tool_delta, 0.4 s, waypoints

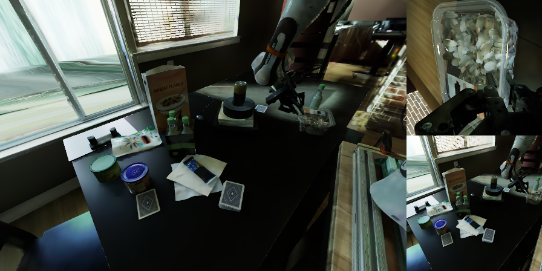R 466 396 699, 64 69 -34, -61 73 32, 17. Camera 463, -2 59 81, 100 4 0

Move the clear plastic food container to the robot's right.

R496504500499500500483
